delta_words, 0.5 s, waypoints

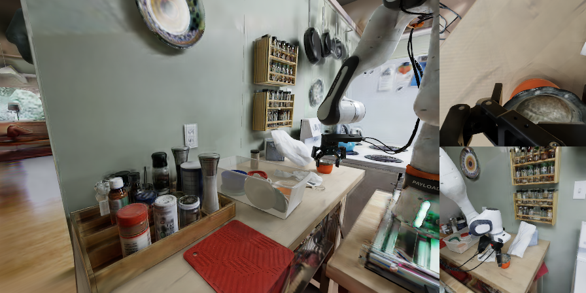R 534 288 845, 1 100 -1, -99 1 11, 88. Camera 326, 0 20 98, 100 1 0

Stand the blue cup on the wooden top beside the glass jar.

R left 14 up 45 near 37 ccw 3 open 1
